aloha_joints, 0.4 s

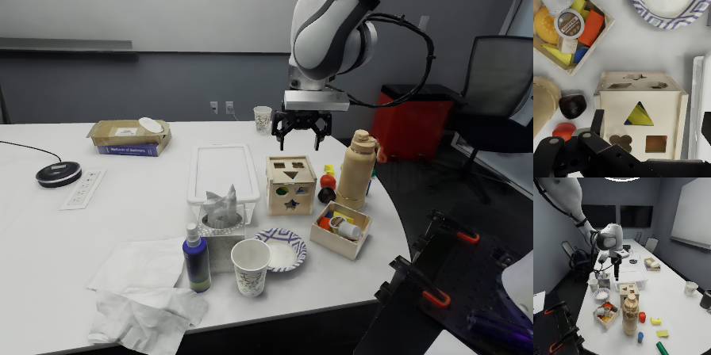R joints -2 20 0 -127 0 148 40, 550 -18 247, 0 0 -100, 68 73 0, 88. Camera 160 535 605, 56 -62 -56, -72 -69 4
[-0.040, 0.348, 0.008, -2.225, -0.008, 2.575, 0.703, 1.00]

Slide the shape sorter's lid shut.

done
